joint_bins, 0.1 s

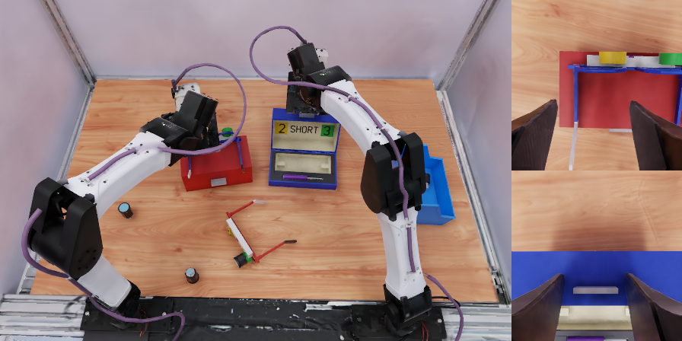R joints 24 127 118 -46 16 24, 510 -113 139, 63 -3 -78, -6 -100 -1, 60. L joints -29 92 72 -33 -28 -29, 380 171 157, 70 14 -70, 19 -98 -1, 69. Camera -184 -10 942, 53 3 -85, 3 -100 -2

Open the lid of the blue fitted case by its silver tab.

128 127 129 126 128 128 175 128 128 128 128 128 128 190
